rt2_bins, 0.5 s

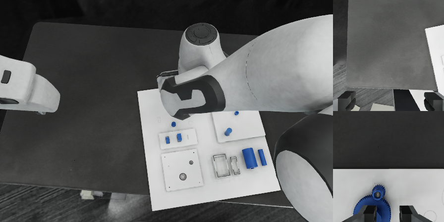R 504 -24 62, 0 0 -100, 18 -98 0, 26. L 329 344 325, 1 1 -100, -3 -100 -1, 78. Camera 150 41 807, 35 1 -94, 3 -100 0

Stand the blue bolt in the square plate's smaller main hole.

0 111 83 135 128 127 128 168 128 128 128 128 128 128 0
